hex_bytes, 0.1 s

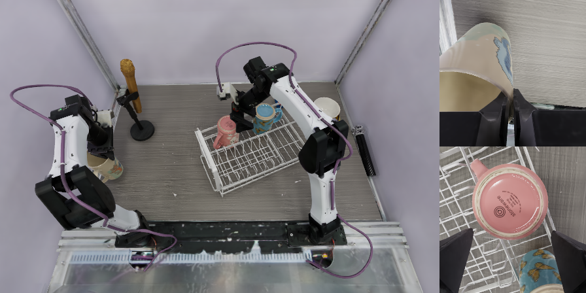R 49 674 497, -63 78 -2, -2 1 100, 89. L -407 698 363, -4 98 19, 99 2 11, 6. Camera 856, -2 87 49, 100 2 0

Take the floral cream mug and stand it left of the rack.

8017FA87D8008008000007EF7FF85D8007F17FFFFF
